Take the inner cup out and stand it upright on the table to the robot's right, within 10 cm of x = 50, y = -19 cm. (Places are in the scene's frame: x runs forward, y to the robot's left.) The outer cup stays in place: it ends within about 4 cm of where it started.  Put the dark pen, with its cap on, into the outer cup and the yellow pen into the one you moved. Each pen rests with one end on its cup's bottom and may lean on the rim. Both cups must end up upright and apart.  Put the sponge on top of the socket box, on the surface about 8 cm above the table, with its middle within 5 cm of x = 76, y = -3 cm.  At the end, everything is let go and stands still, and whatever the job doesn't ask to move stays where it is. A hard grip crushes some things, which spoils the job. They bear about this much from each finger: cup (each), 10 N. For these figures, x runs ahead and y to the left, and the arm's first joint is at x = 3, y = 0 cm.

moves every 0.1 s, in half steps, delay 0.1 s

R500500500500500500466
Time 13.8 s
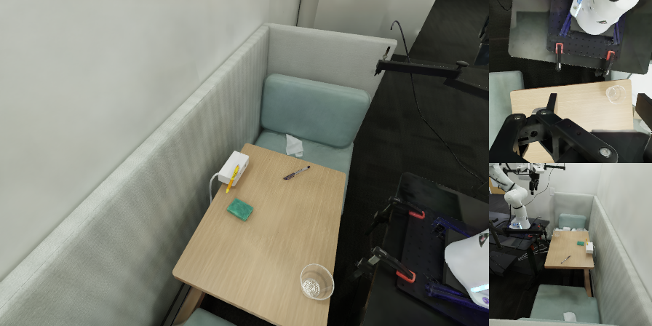C548 R612550347517596478456487411088e683491277

R500500500500500500466
R500500500500500500469
R500500500500500500479
R500500500500500500487
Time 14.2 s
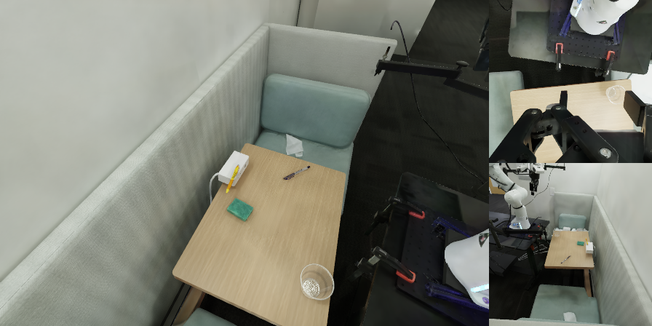C548 R612550347517596478456487411062e683491277

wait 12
R498502501e498500501
R491508503502502499500e496496506
R477516508504506499500e491492512
R460528512505512496500e484488521
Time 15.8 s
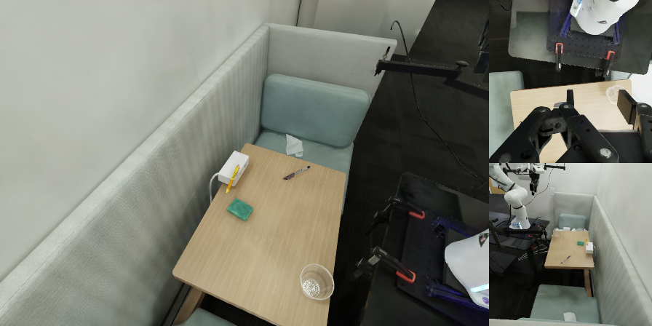C548 R612550347517596478455487411054e682491278

R443542514507516495500e477484530
R428554513509520495500e468480537
R415564511511524494500e462476541
R403574509513530493500e455476546
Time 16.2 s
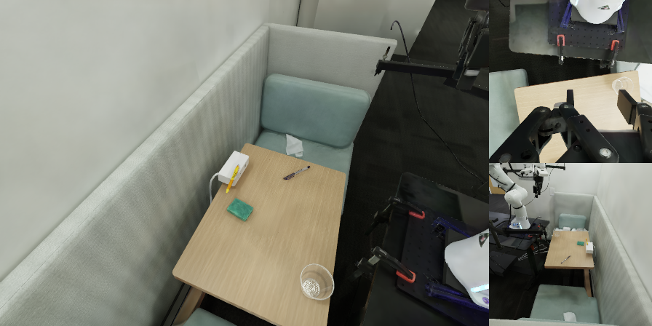C548 R605556350517597480449491414054e679489281

R395584503513534493500e446474551
R389594499514536493500e438474554
R387604492514538493500e430476555
R384614484515540495500e422478555
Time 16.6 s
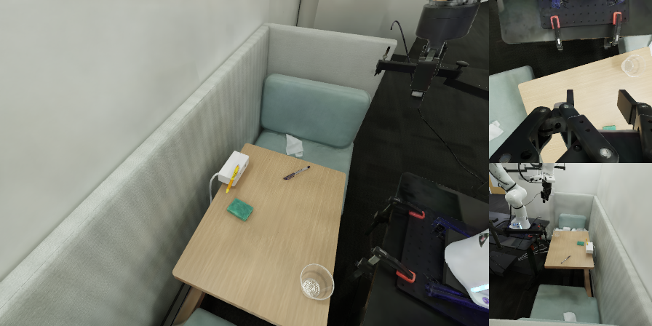C548 R590568351517597485437499422054e672485288

R382622474515544495500e415480554
R385628464516546497500e410484551
R391634456514548497500e402488548
R396640446515548499500e398492543
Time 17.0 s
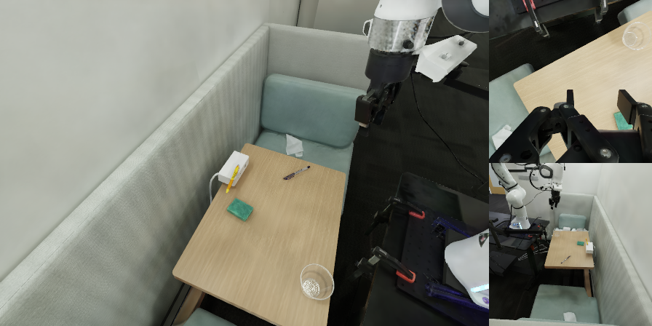C548 R573586348516598490422507437054e660482296

R405642436515550501500e394498538
R413646429513550502500e391504533
R425646421513552502500e388510525
R436644415511552502500e388514519
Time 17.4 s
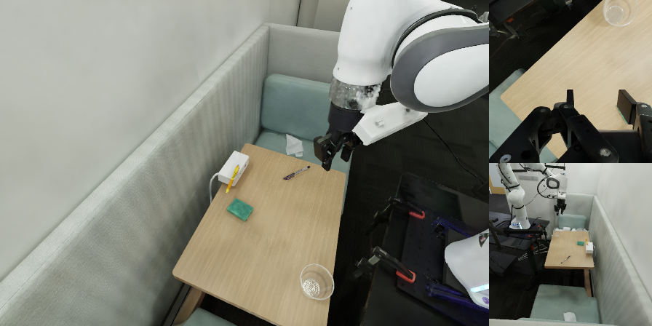C548 R558608339514599495410511458054e644482301

R449642410510552505500e388520512
R460640406508550506500e389524505
R473634406508550506500e394530500
R485628405506550506500e395534493
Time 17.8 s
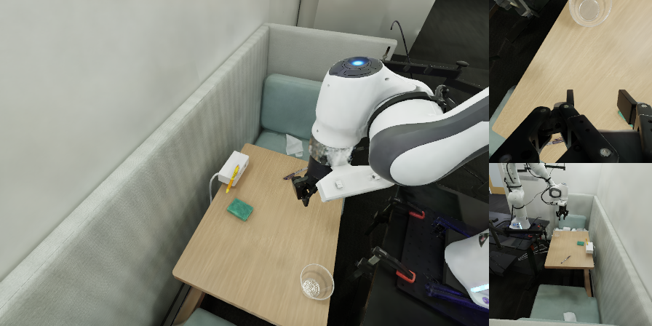C548 R551629326511599498402510481054e628484303

R495620408506550506500e402536486
R505612413506548506500e408538480
R515602423505546507500e414540478
R521594429505544507500e421542475
